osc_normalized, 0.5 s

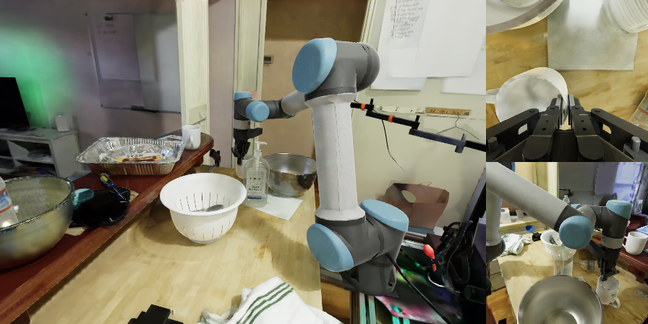R 482 -386 122, 0 -1 -100, 32 95 -1, 7. Camera 247 613 529, 20 -91 -37, -97 -23 4

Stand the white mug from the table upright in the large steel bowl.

[-0.274, 0.129, 0.964, -0.398, -0.091, -0.346, 1.00]
